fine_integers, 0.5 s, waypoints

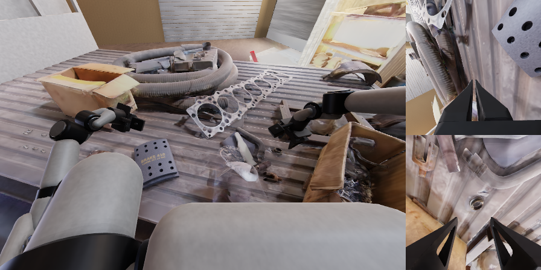R 461 -302 88, 1 0 -100, 97 26 1, 63. L 533 343 145, 63 -32 -71, -63 32 -71, 4. Base. Camera 65 61 536, 70 0 -72, 0 -100 0
46107,-30186,8752,19078,24868,50,6274,53339,34297,14517,-13541,21981,-9095,447,0,0,0

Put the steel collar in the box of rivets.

46340,-30036,1264,19791,24440,-74,6418,53336,34300,14493,-13544,21986,-9095,500,-15,17,-5
